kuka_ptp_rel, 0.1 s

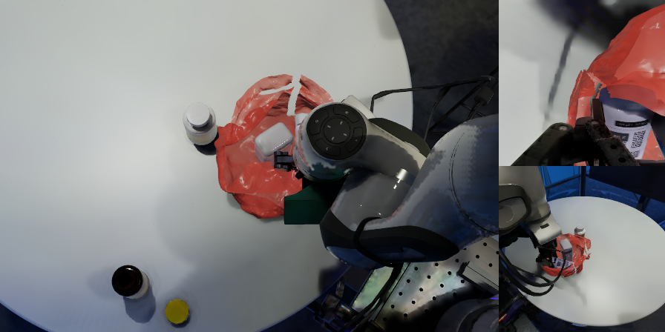R joints -26 4 11 -160 -22 166 63, 385 -99 62, 7 -11 -99, 84 55 0, 43. Camera 314 199 1184, 14 -21 -97, -83 -56 0

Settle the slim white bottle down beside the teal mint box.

PTP_REL {A1 0.01, A2 0.04, A3 -0.02, A4 0.03, A5 -0.08, A6 0.02, A7 0.07}
GRIP(3.4)
